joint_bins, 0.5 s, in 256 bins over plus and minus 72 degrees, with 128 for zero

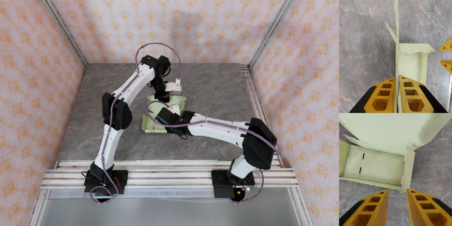R joints 60 95 67 -41 24 43, 242 -23 107, 50 7 -87, 21 -98 4, 25. L joints -28 135 135 -88 23 57, 360 12 142, -17 -35 -92, -98 0 18, 1. Camera -111 2 851, 49 0 -87, 0 -100 0

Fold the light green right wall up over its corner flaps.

121 124 123 132 127 123 85 128 128 128 128 128 128 0
